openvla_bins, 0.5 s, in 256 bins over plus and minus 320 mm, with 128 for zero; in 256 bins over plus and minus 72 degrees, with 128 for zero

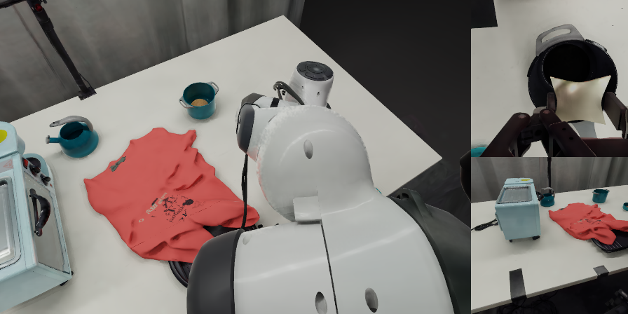R 144 14 858, -1 52 85, -45 -77 46, 56. Camera 871, 0 -51 -86

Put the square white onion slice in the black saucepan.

127 139 143 128 128 128 133
